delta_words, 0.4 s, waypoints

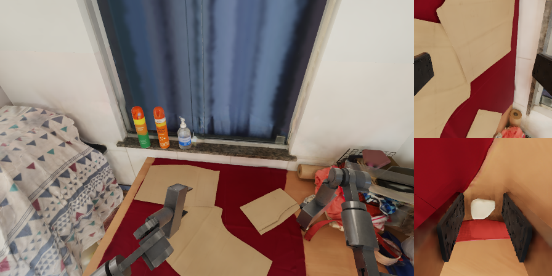R 422 816 444, 0 100 1, 82 0 57, 34. L -89 711 496, 25 64 73, 21 -77 60, 94. Base. Camera 829, 0 61 79, 100 1 0

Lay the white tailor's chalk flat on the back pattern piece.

R left 2 near 1 tipaway 0 close 15 L tipaway 0 open 1 B500500500
